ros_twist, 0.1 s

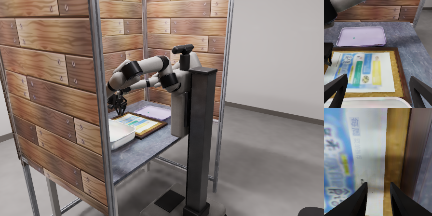R 578 44 54, -1 -1 -100, 100 4 -1, 29. L 353 225 262, 0 -95 -33, -100 0 0, 80. Base. Camera -770 1193 739, 59 -73 -34, -78 -63 0

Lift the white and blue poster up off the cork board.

right_twist: {linear: {x: -0.003, y: 0.019, z: -0.018}, angular: {x: 0.03, y: -0.02, z: 0.03}}
right_gripper: {position: 0.030}
left_twist: {linear: {x: 0.000, y: 0.000, z: 0.000}, angular: {x: 0.00, y: 0.00, z: 0.00}}
left_gripper: {position: 0.079}
cmd_vel: {linear: {x: 0.000, y: 0.000}, angular: {z: 0.00}}
